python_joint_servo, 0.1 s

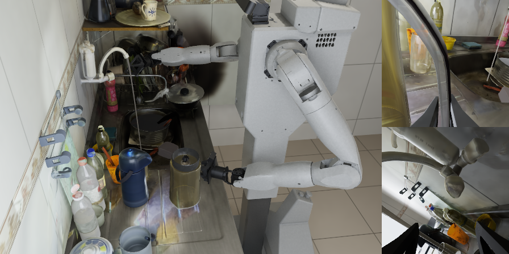R joints -6 -54 4 77 -93 -36 45, 639 -467 339, 69 72 7, 46 -36 -81, 62. L joints -35 24 -20 -109 14 -21 2, 349 91 98, 89 -45 -1, -45 -89 11, 12. Camera 491 1336 1174, -9 -82 -56, -99 10 0
right.servo_j([-0.098, -0.950, 0.072, 1.351, -1.629, -0.621, 0.792])
right.gripper.move(0.062)
left.servo_j([-0.612, 0.417, -0.355, -1.908, 0.241, -0.370, 0.026])
left.gripper.move(0.012)

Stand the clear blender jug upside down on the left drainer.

right.servo_j([-0.096, -0.948, 0.074, 1.352, -1.627, -0.618, 0.793])
right.gripper.move(0.063)
left.servo_j([-0.607, 0.415, -0.358, -1.892, 0.240, -0.377, 0.028])
left.gripper.move(0.000)
